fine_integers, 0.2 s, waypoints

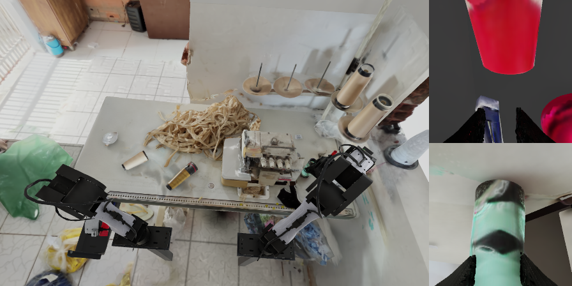R 310 -416 59, 39 42 -82, -71 70 2, 28. L 99 413 -69, 15 -10 -98, 0 100 -10, 26. Camera -138 -25 926, 53 1 -85, 7 -100 3
31016,-41579,5942,-9831,23666,3316,2800,9939,41296,-6864,-68,29881,-1490,2642

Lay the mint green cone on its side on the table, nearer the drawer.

30969,-41525,6287,-9821,23675,3353,0,9588,40641,-7620,-185,29968,-1705,2700
